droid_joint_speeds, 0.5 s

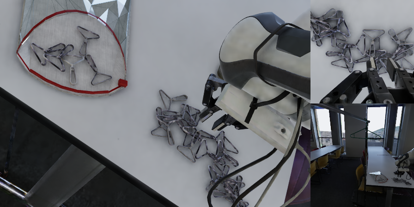R joints -23 36 -7 -102 5 138 7, 573 -327 78, -1 -2 -100, 64 77 -2, 25. Camera 302 210 696, 38 -52 -76, -22 -85 47

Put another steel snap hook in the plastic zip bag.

[-0.03, 0.01, 0.00, 0.02, 0.02, -0.01, -0.01, 0.72]
